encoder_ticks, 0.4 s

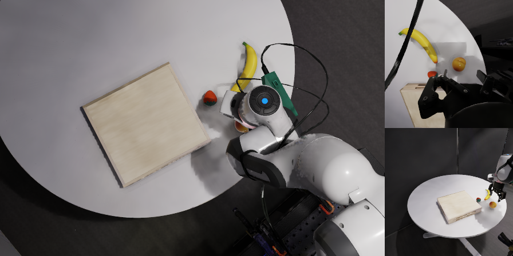R joints -12 24 0 -137 0 161 -86, 485 -96 101, 0 0 -100, -97 26 0, 84. Camera 458 139 1480, 8 -7 -99, -65 -76 0
1917,2321,2051,489,2052,3880,1068,84

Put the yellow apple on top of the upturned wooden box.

1919,2380,2048,503,2058,3925,1077,84
